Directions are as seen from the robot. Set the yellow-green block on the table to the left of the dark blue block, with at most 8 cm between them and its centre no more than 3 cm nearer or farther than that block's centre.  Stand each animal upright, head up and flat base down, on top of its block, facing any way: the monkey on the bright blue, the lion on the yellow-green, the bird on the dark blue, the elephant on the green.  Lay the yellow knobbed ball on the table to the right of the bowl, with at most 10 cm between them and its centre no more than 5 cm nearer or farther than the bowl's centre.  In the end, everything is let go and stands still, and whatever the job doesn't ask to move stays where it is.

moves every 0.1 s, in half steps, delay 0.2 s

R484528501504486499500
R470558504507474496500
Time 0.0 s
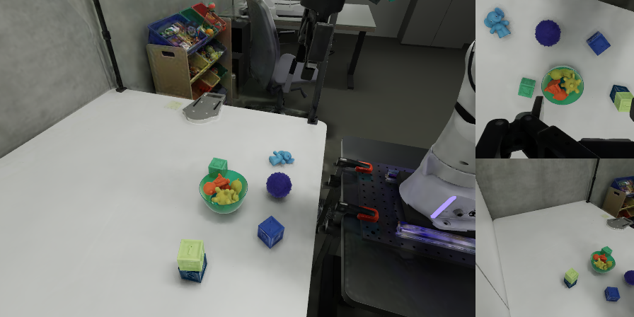C541 R537557381489599502495502400087e659470352

R439586504510456496500
R415602505510446496500
R401624505510436493495
R395642505510432490495
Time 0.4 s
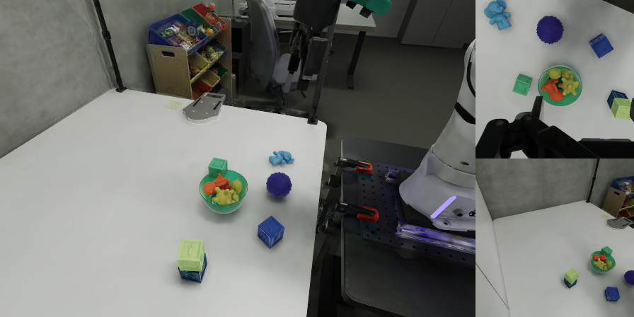C541 R531566380489599504511505401087e650467354

R391652507510428487494
R385656507509426486500
R383658507509426486500
R381660508509426486500
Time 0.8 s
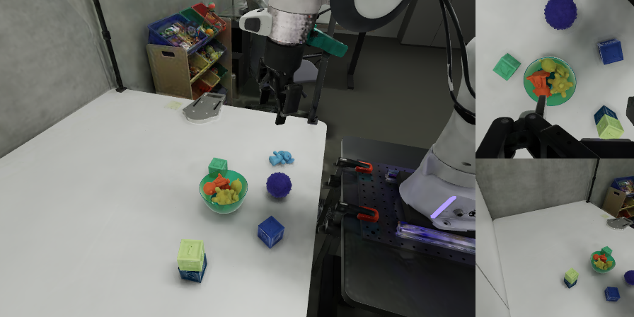C541 R519586379492600506545508411080e626464359

R381660508509426486500
R380660507507424487500
R385648507506430489495
R394638507504436490495
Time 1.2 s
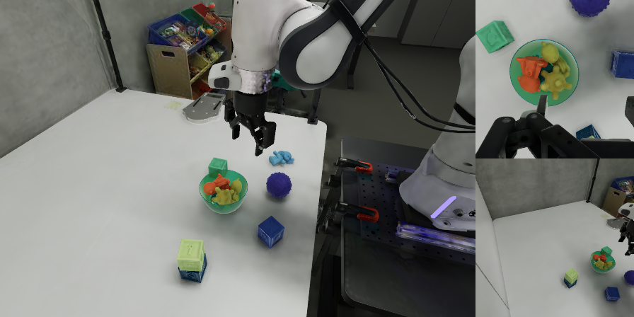C541 R506609378498600507575507434080e598470362

R409612505503448492495
R422588507503458494500
R450552507501476496500
R473522507500490497500
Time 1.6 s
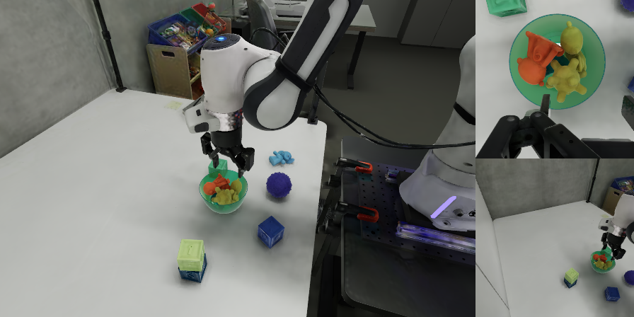C541 R496626378501600508589503455074e579479364

R486504506
R491494506
R493492507
R493492507
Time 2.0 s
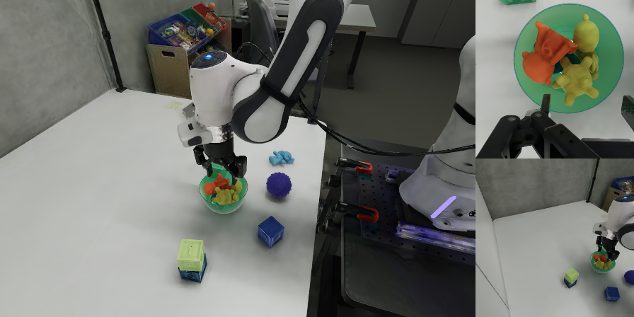C541 R493632378503600509592501460074e573484364

R494492506
R494492506
R499494504
R501496501
hold
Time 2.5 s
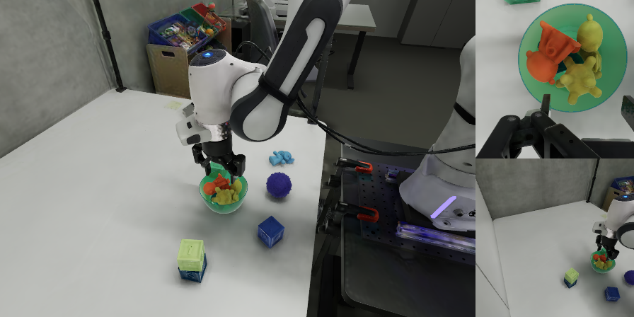C541 R491631379502600509592502460074e573484365

hold
hold
hold
hold
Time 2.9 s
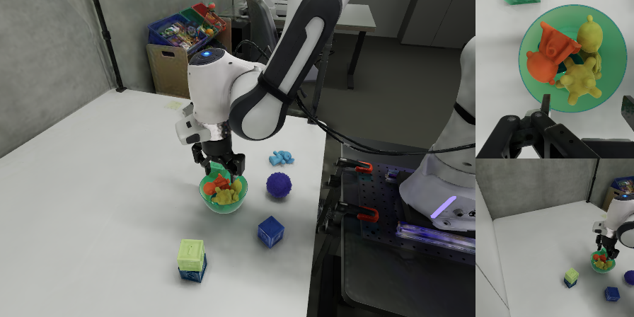C541 R491631379503600509592501461074e572484365

hold
R494518503494502503500
R486538506491502506500
R487560507489502506505
R484578507490502507505
R484584504493502507500
R483584503497502506500
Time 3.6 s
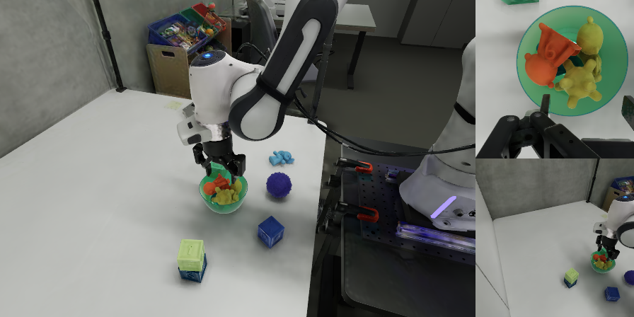C541 R492634380503600506592500461077e571486367

R482570499497502506500
R482558499500502506500
R483544500500502506500
R484534501500502506500
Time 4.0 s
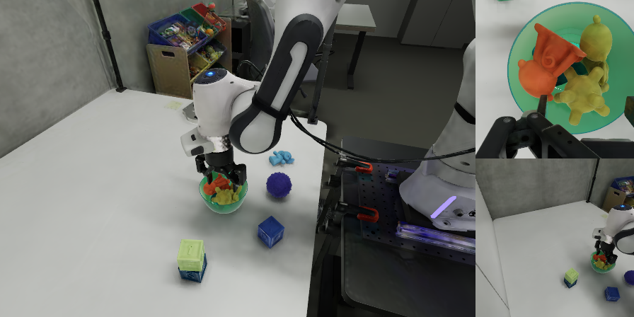C541 R492643380503600505592499461079e566491369

R492524500
R499518499500502503500
R499514499500502503477
R497512500500502503477
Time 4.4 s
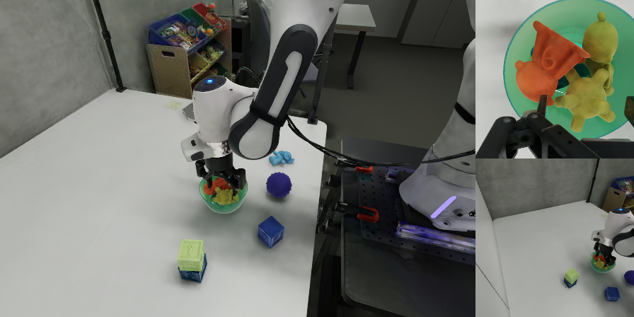C541 R492647380503600505592499461079e564493369

R497512500500502503481
R497512500500502503491
R497512500
R497512500
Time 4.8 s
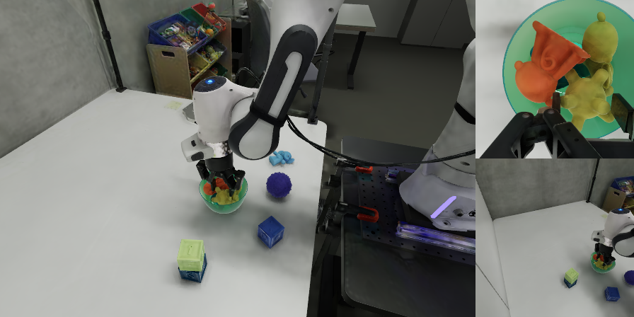C541 R492647380503600505592499461056e564494369

R497512500
R496510501
R496506501
R497504500
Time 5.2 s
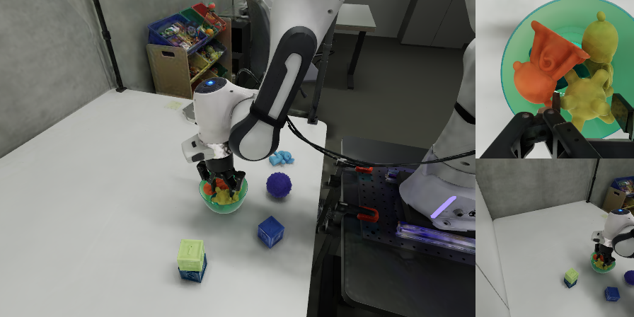C541 R492648380503600504592499460056e564494369

hold
R499498499500500500460
R500498500500500500460
R500498500500500500460
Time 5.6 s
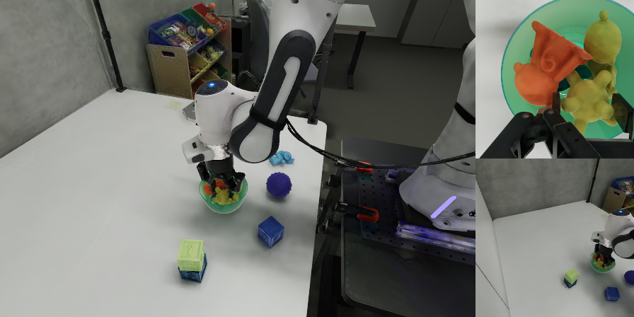C541 R492649380502600504592500460055e563495369

R501498501500500500460
R501498501500500500460
R501498501500500500460
hold
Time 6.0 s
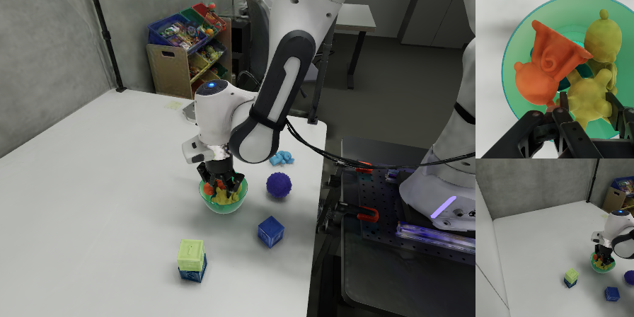C541 R492649380502600504592500460042e563495369

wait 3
R507486501
R514474503499498499490
R518458504
R524442504497500497490
R530424504
R537410506
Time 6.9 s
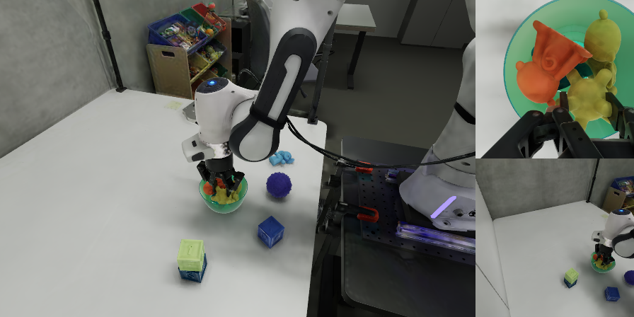C541 R491646381501600504592501460042e565492369

R540406506
R541408502
R533434499
R524460496497500497490
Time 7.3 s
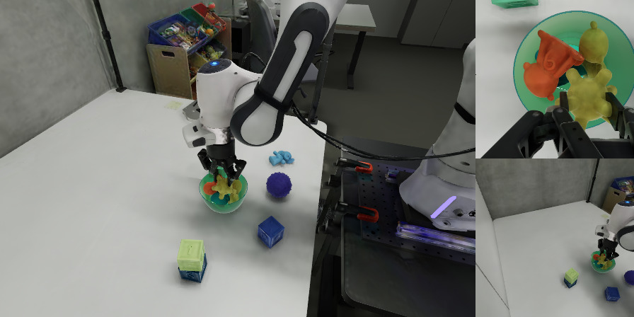C541 R493637383501600505592501460042e570487369

R518482493
R517492492
R516494493
R513494493
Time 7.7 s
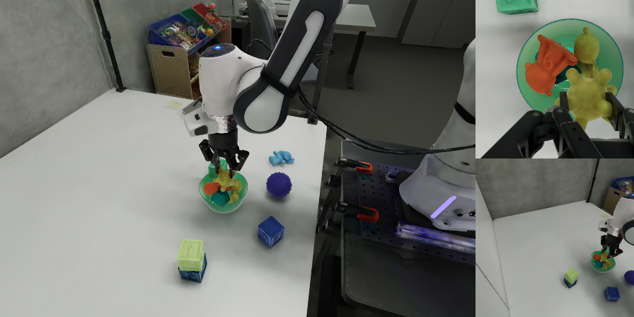C541 R494631383501600505592501460042e574483368

R513492493
R511492494
R511492494
R508492497
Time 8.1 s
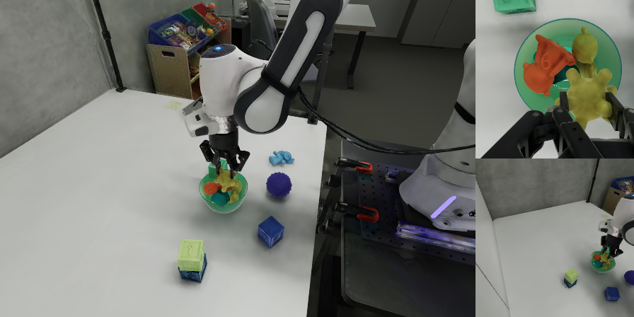C541 R495631383501600504591501460042e575483368

R507494499
R504496499
hold
hold
